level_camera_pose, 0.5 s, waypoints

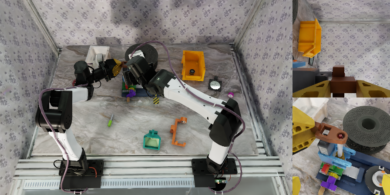R -51 688 524, -29 60 74, 93 -2 37, 79. L -142 737 600, 86 2 51, 2 -100 2, 21. Camera 947, -1 87 49, 100 1 0
R487672381471560574593498537079 L464684400586502551502400502021

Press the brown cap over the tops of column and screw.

R487672381471560574593498538080 L464685399586504551503400502009
